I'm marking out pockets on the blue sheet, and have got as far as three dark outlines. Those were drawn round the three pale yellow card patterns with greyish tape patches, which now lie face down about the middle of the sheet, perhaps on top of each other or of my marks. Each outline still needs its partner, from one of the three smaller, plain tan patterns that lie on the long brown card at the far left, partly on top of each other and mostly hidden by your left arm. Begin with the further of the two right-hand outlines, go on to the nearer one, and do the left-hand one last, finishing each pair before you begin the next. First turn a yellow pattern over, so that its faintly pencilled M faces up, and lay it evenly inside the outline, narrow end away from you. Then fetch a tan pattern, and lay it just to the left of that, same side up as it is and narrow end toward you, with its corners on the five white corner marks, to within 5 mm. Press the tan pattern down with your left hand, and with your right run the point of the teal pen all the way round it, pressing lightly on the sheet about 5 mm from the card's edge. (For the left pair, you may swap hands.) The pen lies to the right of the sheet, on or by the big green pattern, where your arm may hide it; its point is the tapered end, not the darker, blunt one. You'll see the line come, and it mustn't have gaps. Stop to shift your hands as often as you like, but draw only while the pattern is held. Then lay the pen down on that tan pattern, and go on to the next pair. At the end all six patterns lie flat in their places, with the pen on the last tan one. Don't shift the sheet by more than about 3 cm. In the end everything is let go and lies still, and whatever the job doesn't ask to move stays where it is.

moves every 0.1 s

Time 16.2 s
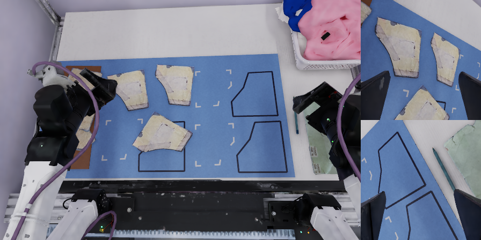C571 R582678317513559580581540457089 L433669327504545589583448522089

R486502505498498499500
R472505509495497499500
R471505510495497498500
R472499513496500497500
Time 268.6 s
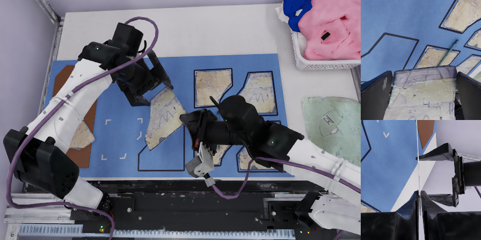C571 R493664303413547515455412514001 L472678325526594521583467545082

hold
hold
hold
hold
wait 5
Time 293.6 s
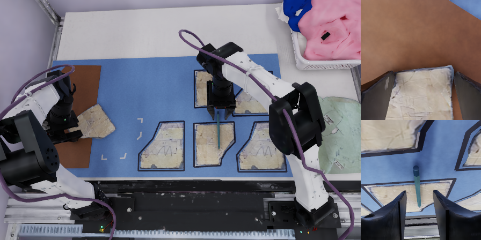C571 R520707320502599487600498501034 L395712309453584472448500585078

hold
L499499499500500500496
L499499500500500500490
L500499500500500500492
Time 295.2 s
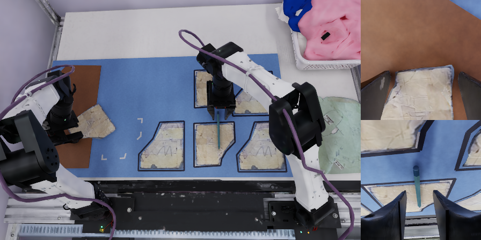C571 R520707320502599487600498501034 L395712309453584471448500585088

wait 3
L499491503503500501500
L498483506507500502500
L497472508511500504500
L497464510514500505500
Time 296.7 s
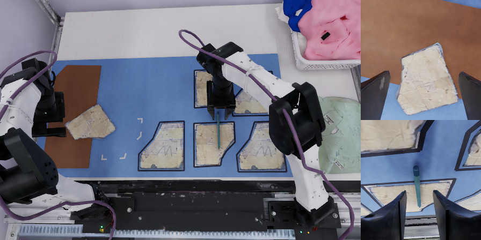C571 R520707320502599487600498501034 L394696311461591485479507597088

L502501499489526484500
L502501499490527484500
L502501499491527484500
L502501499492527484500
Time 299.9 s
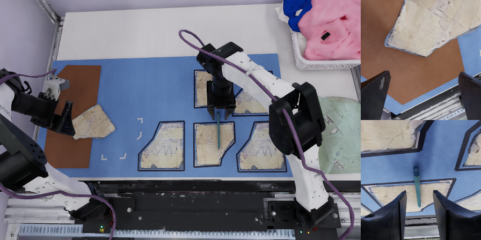C571 R520707320502599487600498501034 L388701310533594509588473460088

L503501509524525494500
L503501509525525495500
L503503509525524495500
L503504510526524495500
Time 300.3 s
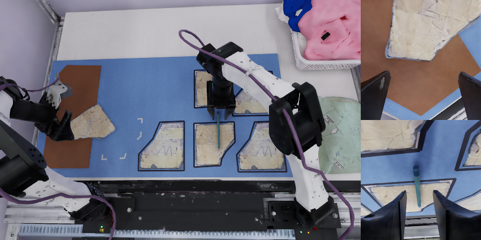C571 R520707320502599487600498501034 L388703311540590516574478437088

L503507510527524496500
L503508511527524497500
L503508511524519498500
L502506513520513498500
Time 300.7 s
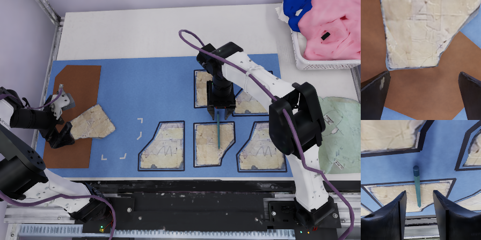C571 R520707320502599487600498501034 L389707312546586522559489420088

L502505512517509498500
L501504511514506498500
L502505509512505498500
L502505509511504497500
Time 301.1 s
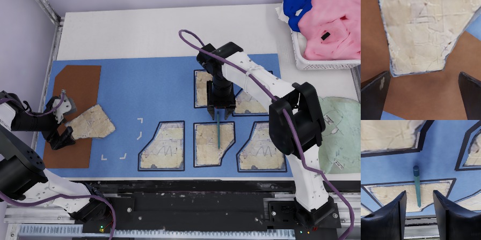C571 R520707320502599487600498501034 L389709314547585525552496415088

L502504508510503497500
L502502507508501496500
L502501506506500496500
L503500505505499496500
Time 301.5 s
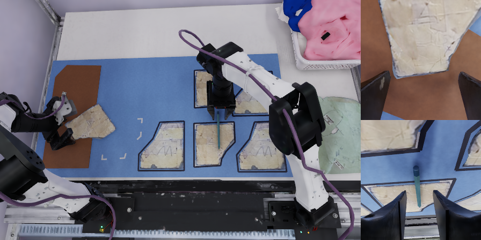C571 R520707320502599487600498501034 L388710315547584527550500413088

L504500505505498496500
L504500505505498496500
L504500504504498496500
L502499503503499497500
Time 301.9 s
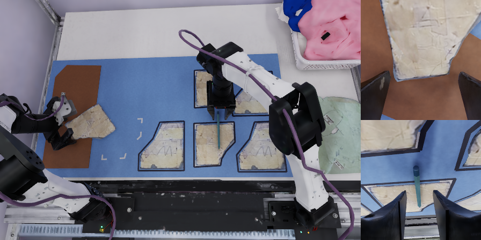C571 R520707320502599487600498501034 L389710316549582530551501414088

L501499502
hold
hold
hold
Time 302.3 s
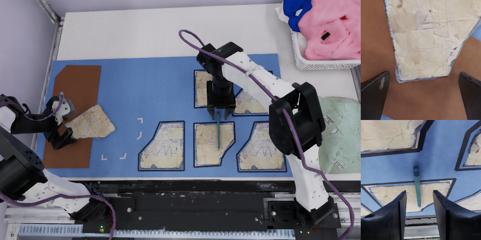C571 R520707320502599487600498501034 L389709316550581532551502414088

hold
R500505500500500500490 L500504499
R499508501500500500490 L500507499498500500500
R499511500500500500492 L500509499
R500512500 L500511498498499500500
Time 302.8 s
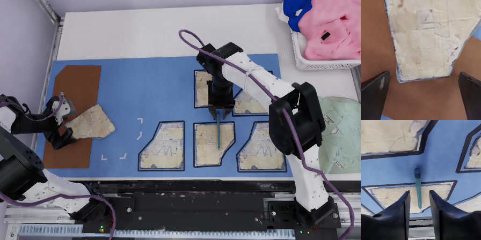C571 R520708321502599488600498500024 L389710316550581532551502414088

R501514499 L500513498497499500500
R501513499 L500513498497499500500
R500513499 L499510499497499500500
R501513498 L499508498497499500500
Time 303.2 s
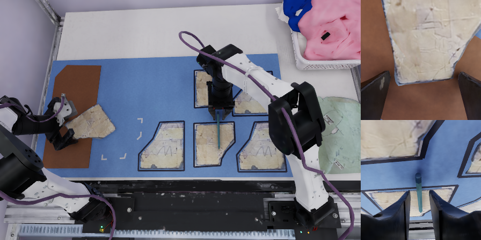C571 R520710321501599488600499500024 L389712316550581532551502414088

R501512498 L500506498497499500500
R501511497 L500506498497499500500
R501510497 L500506498497499500500
R501509497 L500506498497499500500
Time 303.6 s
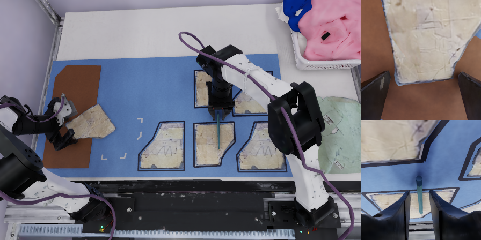C571 R520710321501599489600499500024 L389712316550581532551502414088

R502509497 L500506498497499500500
R502509497497500499500 L500506498
R502508497 L500506498
R501505498 L500506498
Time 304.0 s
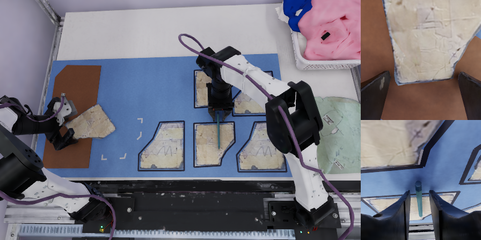C571 R520712321502599487600498500024 L389712316550581532552502415088

L500506498
L500506498
L500506498
R500499500500500500494 L500505498498500501494
R500499500500500500494 L500505498498500501494
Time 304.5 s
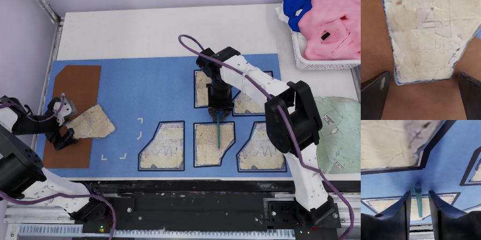C571 R520713320502599486600498500020 L389712316550581532552501415086

R500499501500500500489 L500505498498500501489
R500499501500500500490 L500505499498501501489
R500499501501500500491 L500505498498501501489
R500499501501500500494 L500505498498501501489
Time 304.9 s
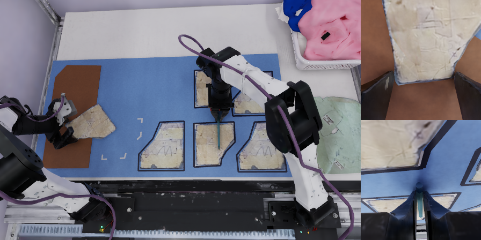C571 R520713320502599486600498500007 L389712316550581532553501415078

R500499501501500500495 L499505497498500501494
R500499501501500500495 L499505498498501501494
R500499501500500500495 L499505497498500501494
R500499501500500500504 L499505498498501501504
L499505497
L499505497
L499505497
L499505498
L499505498
L499505497
L499505497
R500489501 L501495502503500501500
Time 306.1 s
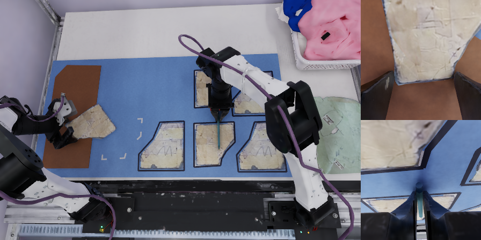C571 R520713321502599486600498500006 L389712316550581532553501415077

R500478500 L503485507508500501500
R501472499 L504478507508500500500
R502469497 L505471508508500499500
R503476495 L505472509507500499500
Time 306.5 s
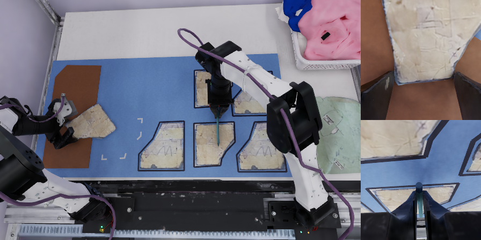C571 R519707322501599487600499500006 L389712316549580533553502415077

R504482494 L504473508507500499500
R504488494 L503474508507500499500
R503490495 L503475508506500499500
R502490496 L503476508506500499500
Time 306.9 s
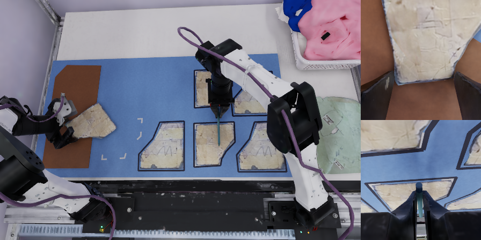C571 R519706321502599486600498501006 L390711316550580533553502415077

R502490497 L503476508506500500500
R493478498503499504500 L506471504506496500500
R484467500505498509500 L510470499504491500500
R472459502508496515500 L515476492501486498500
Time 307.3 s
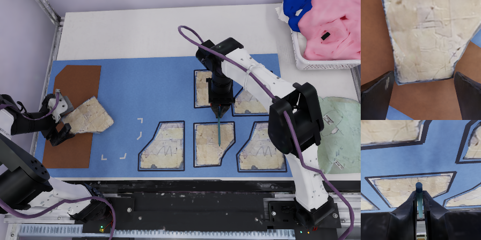C571 R519702321500599487600500501006 L390701318546578541556510418077

R463456504510495519500 L520487486499482496500
R465465502508494517500 L520499485497484495500
R459470502509493519500 L518503487497481495500
R456474505509493521500 L516503490498479497500
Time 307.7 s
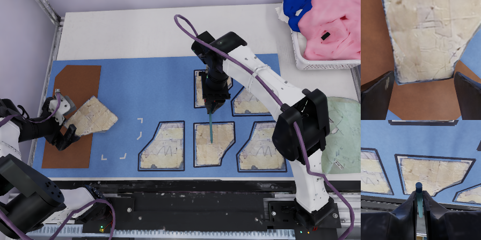C571 R511693321487599492599514506006 L396698312542578547569506428077

R463480506509495518500 L512504493499483498500
R458476507511495521500 L512503493499481499500
R453474508512494523500 L510504492499479499500
R447474508513493526500 L514508488498475498500
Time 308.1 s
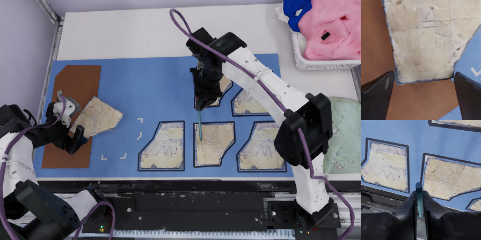C571 R501687322471596499595529511006 L403696307536576554580504440077

R444477507513492528500 L514507486498473499500
R443481506513492528500 L511507488498472500500
R442482507513492529500 L510509488497471500500
R440481509514492530500 L508511488497470500500
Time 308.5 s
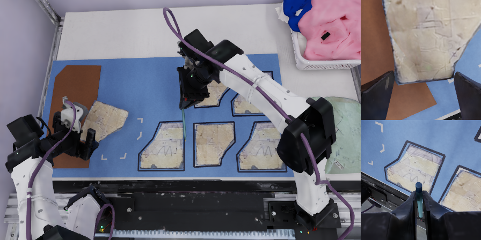C571 R489684322452588504586546521006 L411696301526575561591503458077

R439479509515492531500 L507513488497469500500
R438478509515492532500 L506515489497468500500
R439477509515492532500 L504515490498468500500
R452477509513494526500 L497513496498474501500
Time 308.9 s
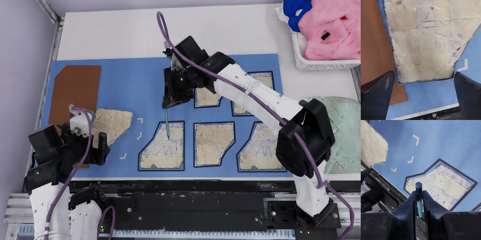C571 R476684323434574508572561532006 L418699294515576563597500477077

R455478508512495525500 L493514498499475501500
R459482507511496523500 L492516499498477502500
R461485505510496522500 L494518499499479502500
R466487503508496519500 L494512502501483503500
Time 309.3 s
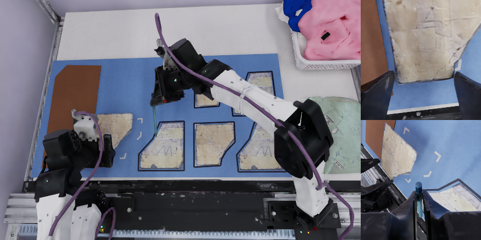C571 R468682324423563511561568540006 L421702290508578562600498491077

R470488503507496517500 L490512505502484504500
R475492504506496514500 L488513506502486504500
R478497502504497512500 L489515507502488504500
R480502501503497510500 L490513508503490504500
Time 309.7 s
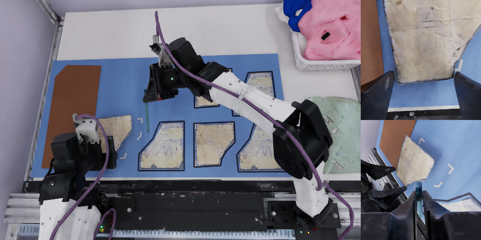C571 R463678325417554513553572545006 L422706288503579561600497499077

R480506499502497509500 L490510510504491504500
R480508499502497509500 L490509510504492504500
R481510499502497508500 L490509510504492505500
R484511498501497507500 L490507511504493505500
